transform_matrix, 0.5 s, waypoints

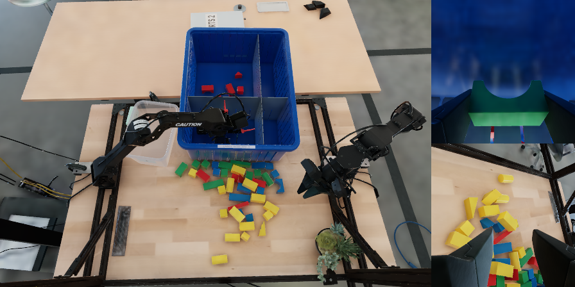R -122 -253 226, -43 70 -57, 21 69 69, 30. L 234 5 48, 55 0 -84, -1 100 0, 55. Camera -334 20 1026, 44 0 -90, -2 -100 -1
right matrix: -0.878 0.211 -0.430 -0.122 -0.179 0.688 0.703 -0.253 0.444 0.694 -0.566 0.226; gripper: 0.030
left matrix: -0.838 -0.007 0.546 0.234 -0.006 1.000 0.002 0.005 -0.546 -0.002 -0.838 0.048; gripper: 0.055

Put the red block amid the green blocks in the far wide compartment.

right gripper: 0.031
left matrix: -0.841 -0.005 0.541 0.239 -0.010 1.000 -0.006 0.004 -0.541 -0.011 -0.841 0.037; gripper: 0.067
